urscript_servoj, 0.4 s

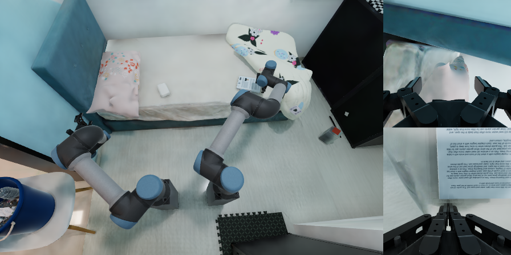R joints -218 -12 33 -114 -98 -107, 764 -676 36, -4 -13 -99, 93 -37 1, 1. L joints -135 -12 74 -222 -130 -92, 593 757 97, 96 6 -26, 24 27 93, 85. Camera -149 -3 1231, 46 -3 -89, -8 -100 -1
servoj([-3.8090, -0.2179, 0.5783, -1.9836, -1.7047, -1.8660]) # right
rq_move(251) # right
servoj([-2.3586, -0.2151, 1.2925, -3.8727, -2.2688, -1.6067]) # left
rq_move(1) # left

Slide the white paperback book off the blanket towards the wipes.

servoj([-3.8085, -0.2053, 0.5742, -1.9881, -1.7029, -1.8660]) # right
rq_move(255) # right
rq_move(0) # left
